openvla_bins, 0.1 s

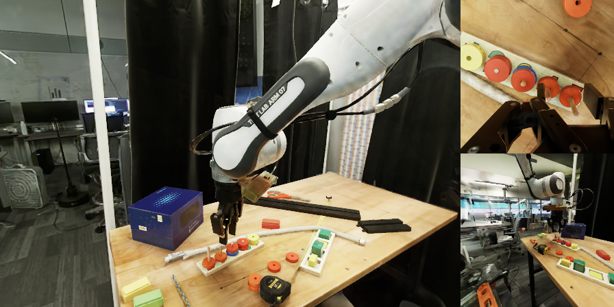R -6 223 664, -1 97 26, -47 22 -85, 42. Camera 482, -2 -97 -25

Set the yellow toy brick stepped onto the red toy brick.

117 129 124 128 114 124 130
